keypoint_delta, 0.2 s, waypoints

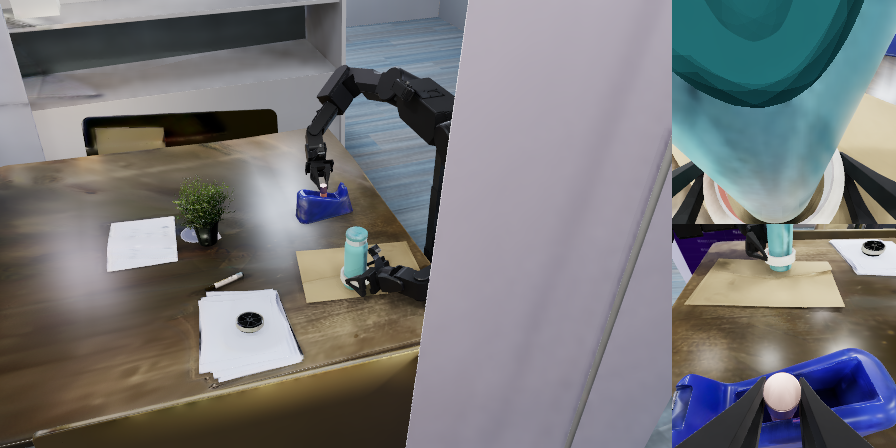R -46 1113 1868, 18 44 -88, -98 0 -20, 25. L 67 1179 1450, -76 33 56, 60 3 80, 94. Camera 1228, 0 56 83, 100 0 0

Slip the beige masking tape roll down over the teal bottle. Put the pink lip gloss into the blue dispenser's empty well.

R499507499472498493521498503 L500512504476499467526506531
